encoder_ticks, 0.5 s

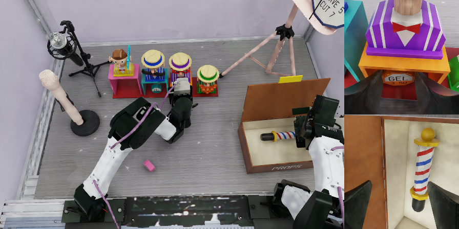R joints -21 57 35 -29 8 66, 252 -392 109, 52 -35 -78, -85 -11 -52, 77. L joints -45 139 68 68 -48 -4, 471 8 34, 100 5 -6, 5 -100 3, 40. Camera -167 13 957, 49 3 -87, -2 -100 -4
1815,2693,2441,1713,2143,2804,77,1535,3628,2822,2819,1506,1997,40

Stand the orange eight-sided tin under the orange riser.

1815,2693,2441,1713,2143,2804,78,1536,3646,2857,2818,1506,1992,0
